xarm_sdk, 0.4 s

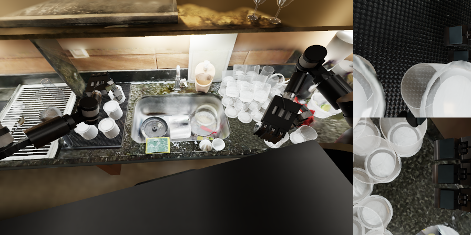R 252 -551 128, 20 -37 -91, 3 -92 38, 34, tips -112 -66 130, -103 -104 130, -79 -122 129, -56 -142 123. L 725 189 68, -9 -12 -99, 82 56 -14, 56, tips -109 53 139, -133 142 130, -96 147 133, -66 157 127. Base. Head -14 57. Camera 40 -17 767, 53 -13 -84, -24 -97 0
right.set_servo_cartesian([251.7, -550.6, 127.9, 157.2, -10.0, 6.2])
right.set_gripper_position(251)
right.move_thumb(-112.3, -66.1, 130.0)
right.move_index(-102.6, -104.1, 130.1)
right.move_middle(-78.6, -122.4, 129.3)
right.move_ring(-56.1, -141.7, 123.1)
left.set_servo_cartesian([725.3, 189.2, 68.3, -171.7, 2.7, 124.6])
left.set_gripper_position(421)
left.move_thumb(-108.6, 52.9, 139.3)
left.move_index(-133.1, 141.6, 130.3)
left.move_middle(-95.9, 146.5, 133.1)
left.move_ring(-65.6, 156.8, 127.0)
base.move(0.0, 0.0, 0.0)
head.move(-14.2, 57.3)

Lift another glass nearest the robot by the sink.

right.set_servo_cartesian([252.6, -552.3, 126.7, 157.3, -10.2, 6.2])
right.set_gripper_position(243)
right.move_thumb(-112.5, -66.2, 129.8)
right.move_index(-102.6, -104.0, 130.1)
right.move_middle(-78.8, -122.7, 129.4)
right.move_ring(-56.0, -141.5, 123.0)
left.set_servo_cartesian([726.8, 188.9, 67.2, -171.7, 2.9, 124.5])
left.set_gripper_position(405)
left.move_thumb(-108.2, 52.3, 139.7)
left.move_index(-133.0, 141.4, 130.4)
left.move_middle(-95.4, 146.0, 133.4)
left.move_ring(-66.0, 157.4, 127.0)
head.move(-14.2, 57.2)
